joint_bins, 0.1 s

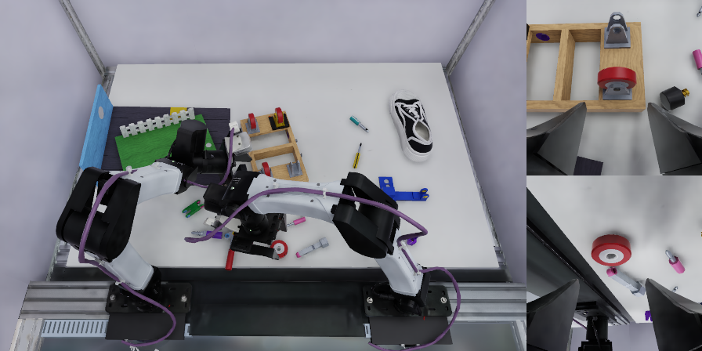R joints 68 121 95 -73 1 -6, 128 0 56, -4 -15 -99, 97 -26 0, 71. L joints -21 93 42 18 50 27, 312 66 94, 23 -90 -38, -97 -25 -1, 66. Camera -181 12 955, 48 2 -88, 1 -100 -2

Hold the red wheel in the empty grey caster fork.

128 128 128 128 128 128 212 128 128 128 128 128 128 195
